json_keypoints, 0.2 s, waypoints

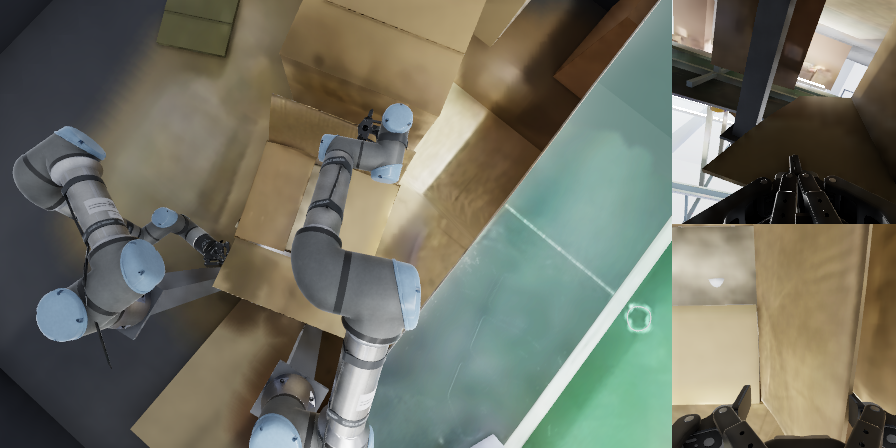R 805 -147 -142, 3 -1 -100, 98 18 3, 87. L 176 145 -287, -7 -96 28, 93 -16 -32, 0. Camera 430 -175 952, 7 4 -100, 50 -86 0
{"right": {"points": [801.2, -145.0, -22.2, 752.5, -156.5, -143.7, 857.9, -137.0, -140.5]}, "left": {"points": [184.5, 259.6, -320.8, 185.2, 143.1, -290.5, 166.4, 146.4, -284.0]}}

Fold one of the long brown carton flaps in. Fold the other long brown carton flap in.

{"right": {"points": [779.6, -148.5, -10.2, 731.0, -160.0, -131.8, 836.6, -140.3, -128.4]}, "left": {"points": [183.7, 261.2, -309.5, 188.1, 144.9, -278.3, 169.8, 148.2, -270.1]}}
